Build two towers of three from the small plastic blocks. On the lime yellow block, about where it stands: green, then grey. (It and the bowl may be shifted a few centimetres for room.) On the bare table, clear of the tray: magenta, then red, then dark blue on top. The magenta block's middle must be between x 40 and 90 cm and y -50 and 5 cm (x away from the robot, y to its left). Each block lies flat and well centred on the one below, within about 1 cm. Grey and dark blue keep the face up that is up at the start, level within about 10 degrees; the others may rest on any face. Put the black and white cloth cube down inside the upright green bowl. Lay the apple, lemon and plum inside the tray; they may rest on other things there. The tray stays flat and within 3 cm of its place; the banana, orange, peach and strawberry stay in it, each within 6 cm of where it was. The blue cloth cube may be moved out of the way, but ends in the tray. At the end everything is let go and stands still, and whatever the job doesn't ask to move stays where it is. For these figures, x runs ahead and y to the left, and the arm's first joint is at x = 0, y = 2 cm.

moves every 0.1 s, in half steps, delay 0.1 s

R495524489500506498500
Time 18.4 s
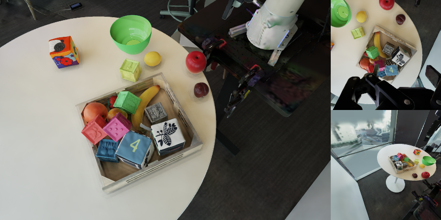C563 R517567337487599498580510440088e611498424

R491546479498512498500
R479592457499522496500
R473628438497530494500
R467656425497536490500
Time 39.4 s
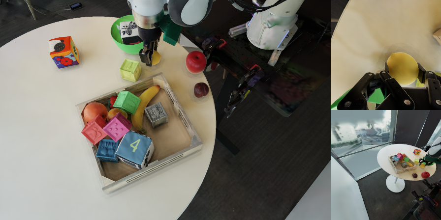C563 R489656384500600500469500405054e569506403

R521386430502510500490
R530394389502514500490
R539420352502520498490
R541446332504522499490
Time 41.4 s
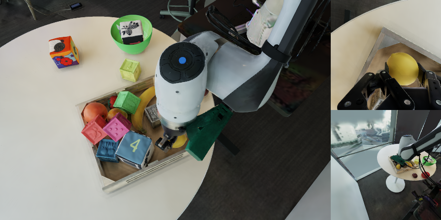C563 R508654305502600500439501421054e570517377

R485520494
R485518494
R484518496
R486518496
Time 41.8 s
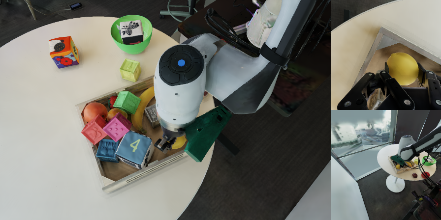C563 R507655305501600500438501421054e569518376

R490514499
R494508499
hold
hold
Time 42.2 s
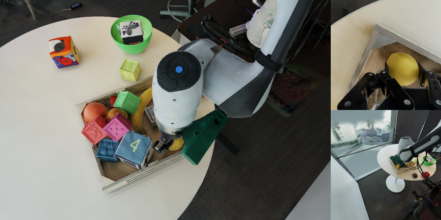C563 R506657304501600501437501422054e568519375

R500496500
R502496502
R502496502
R504498502
R504498502
R503498504
R503498504
R503498504
R503496504500500500523
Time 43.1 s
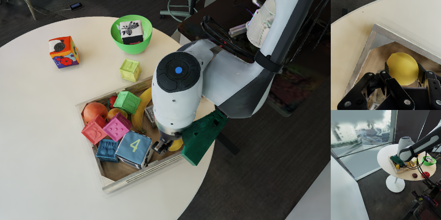C563 R505657304500600501437501422054e568520374

R504494502500500500523
R504494502500500500523
R504492502500500500515
R503470504500500500505
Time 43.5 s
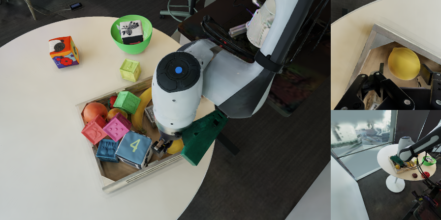C563 R505657304500600501437501422074e568519375

R503450504
R499418508500496500500
R498392514502492502500
R483400522502462514500
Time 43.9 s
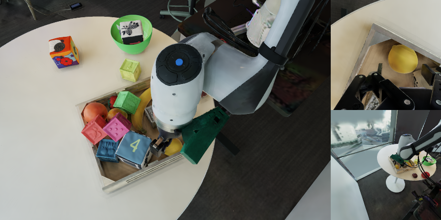C563 R504651303499600500438499422076e570517377

R470416530501434524500
R467448538504414533500
R465472540507404537500
R465486538513400540500
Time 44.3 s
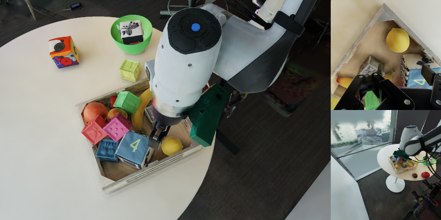C563 R498638306486599499464494407076e574511383

R467492534517400540500
R468492530521402541493
R468490528525402541493
R468490526531404542493
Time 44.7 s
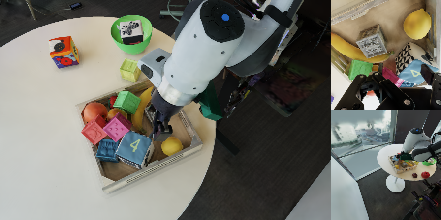C563 R490637311465594496513500401071e575509386

R467490524535406545500
R463492522541410545500
R459494521545414546500
R458498517541430539500
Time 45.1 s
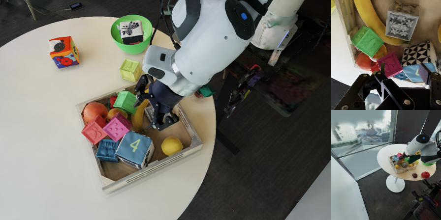C563 R483635316446584491554527420067e576509386

R454502510536442535500
R464506496523462523500
R476508485513478512500
R487508478505488505500
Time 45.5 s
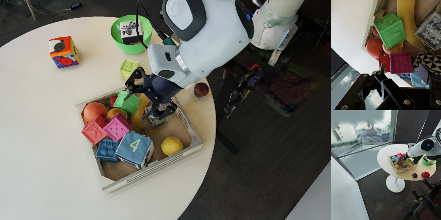C563 R478634321435575489566549444067e576509385

R493508477502492502500
R494506481500494500500
R496506483
R496506487
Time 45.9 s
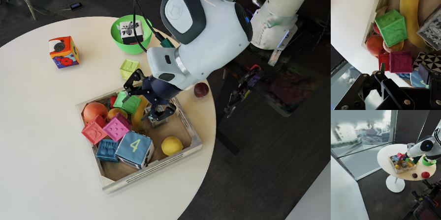C563 R477634320435575488568551447067e576510384

R497506492
R499504494
hold
hold
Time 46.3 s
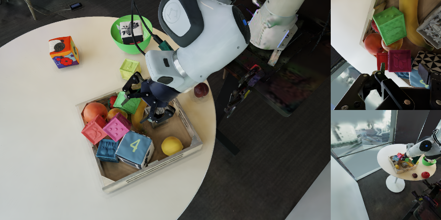C563 R477635319435575487568551447067e576511382

hold
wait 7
R490516499500494500500
R478534497500490500500
R463552493500490500500
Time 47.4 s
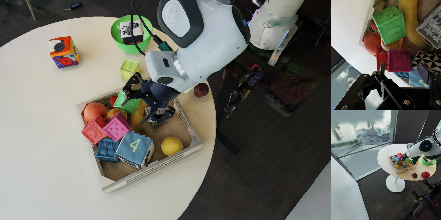C563 R477636318435575486569550448067e575512381

R447566489500494498500
R445566485
R450562480
R460552479
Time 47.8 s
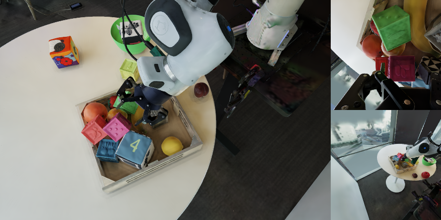C563 R471642319435575485570550450067e571516377

R469544478
R478530483
R484520486
R489512489
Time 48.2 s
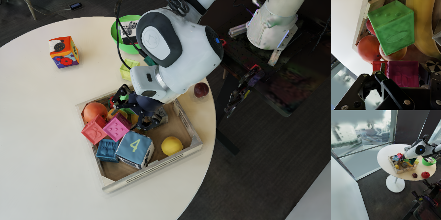C563 R468647317435575485570551450067e567521373

R493508491
R495508493
R497508494
R497508496
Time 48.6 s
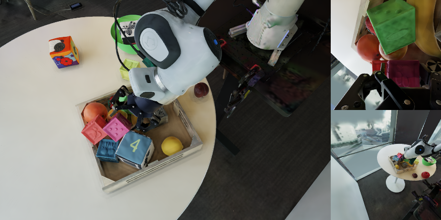C563 R467648316436575485571550450067e566522373

R496506498
R498504498
hold
hold
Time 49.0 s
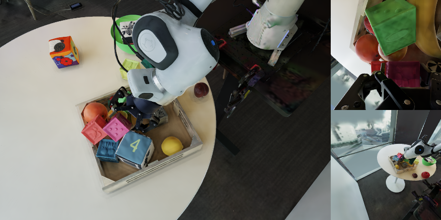C563 R466649316436575484571550450067e565523373

hold
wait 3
R502498502500500502460
R502498502500500502460
R502496502500500500460
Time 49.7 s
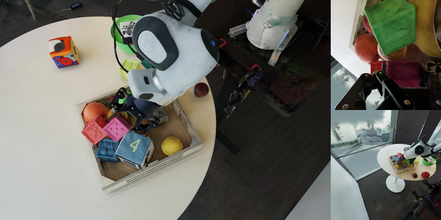C563 R467649316436575484571550451058e565523373

R500494502500500500460
R500492502500500500460
R502492502500500500460
R509472509500500500460
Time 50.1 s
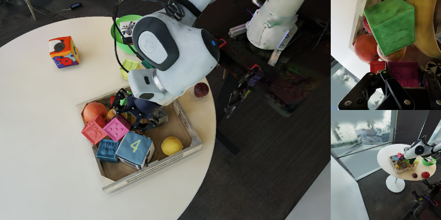C563 R467649316436575484571550451051e565522373

R518452516
R523416527504498499490
R528386538508496497490
R518388549517494496490
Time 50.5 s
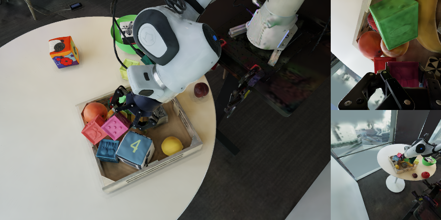C563 R466644316436575484571550451051e567520375

R511406558523490491490
R508438562525490491490
R497450572532490488490
R495456574534488486490
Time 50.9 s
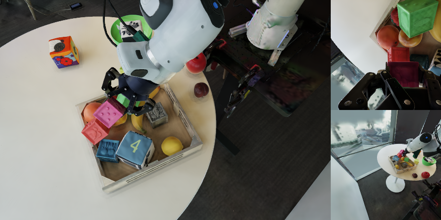C563 R465629320438577487574552457051e571512384

R475468584543482481490
R474482581543480479490
R454496597554474472490
R462504578545476475490
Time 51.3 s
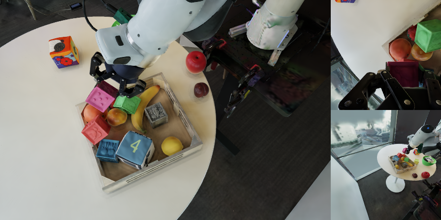C563 R459625331444583498580553473051e570509391

R439522587555468465490
R417544596566460456490
R396574606573454445490
R380596604574452439490
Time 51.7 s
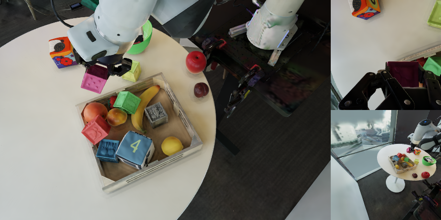C563 R450625347457589516590543501051e565512393

R384612586562458441490
R395620567549464446490
R420614540534472458490
R441604523524480467490
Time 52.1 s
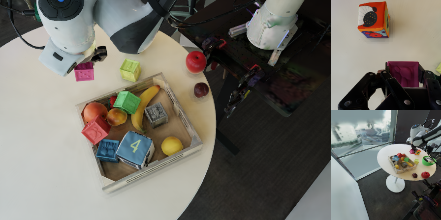C563 R435638364474589539594514530051e548526388

R467584504513488477490
R485568492506494485490
R496552487501496488490
R501540488501498490490
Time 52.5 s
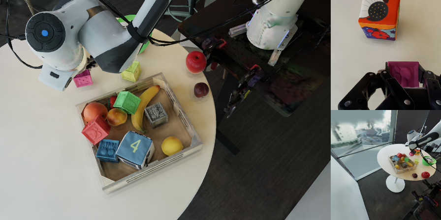C563 R429650367479587544593504536051e539540385

R505524493499500492490
R507516493499500492490
R509510495499500492490
R509508495499500492490
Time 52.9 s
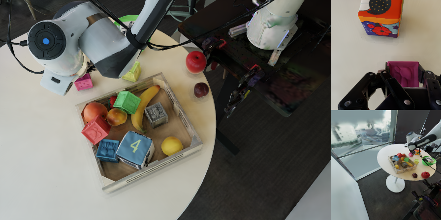C563 R428653366479587545593503537051e538543384

R511508495499500492490
R511510495499500492490
R509510495499500492490
R504508497
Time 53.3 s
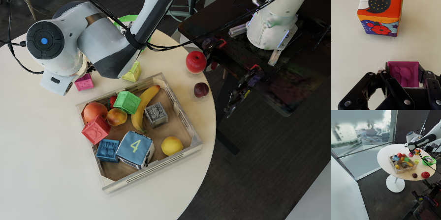C563 R429654366481588544593502537051e538543384

R502504498
hold
hold
hold
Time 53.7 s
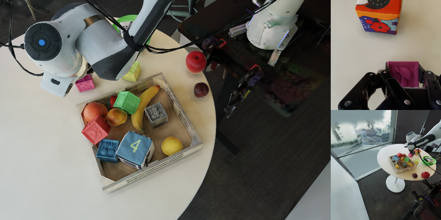C563 R429655365483588544593500537051e538544384

hold
hold
R502498500500500502537
R502496500500500502537
R502494500500500502537
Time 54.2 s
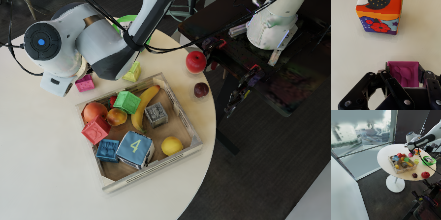C563 R429655365483588544593500537055e537544384

R502494500500500502528
R502470500500500502519
R502448500500500502509
R508418481498500500500
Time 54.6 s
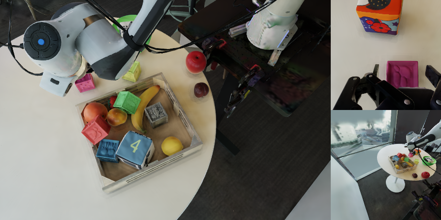C563 R429654365483588544593500537088e538543384

R517396464497500496500
R535402412474500481500
R551416369456500466500
R558436340435500454500
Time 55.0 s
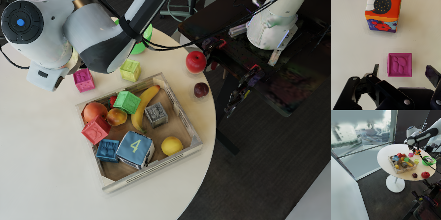C563 R431642357487592538593498536088e539540385

R553450331424502446500
R545466332422502446500
R535482331422502448500
R522504360440502460500
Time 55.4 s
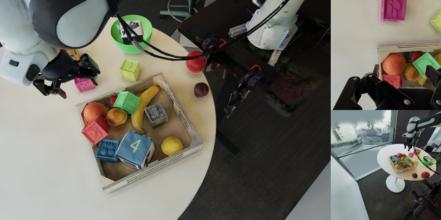C563 R443631331514599501591486538088e536543388

R512516387459502473500
R501524430478500485500
R495520457491500495500
R493514477
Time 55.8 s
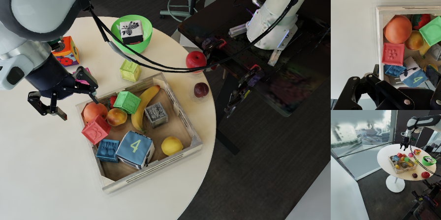C563 R447631316530593479589481541088e531557387

R494508487
R497506490
R499506492
R499510494
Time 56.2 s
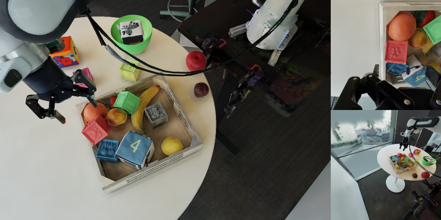C563 R446631314530593478589481542088e530561386

R498510498
R498508504
R497506506
R497500506
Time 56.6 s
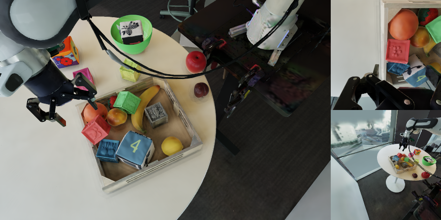C563 R446632313530593478589482542088e530563385

R498498504
hold
hold
hold
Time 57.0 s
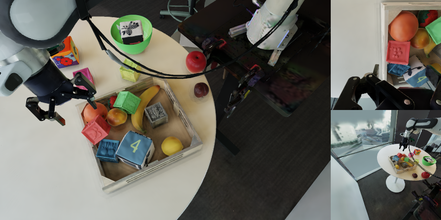C563 R445632313529593479589482542088e530563385

hold
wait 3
R506520499498500502500
R509540495
R515558492
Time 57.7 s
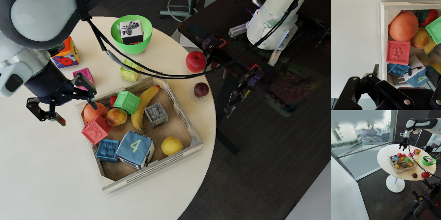C563 R445633313529593479589482541088e530563385

R523566491
R523554493
R523540495
R519526496
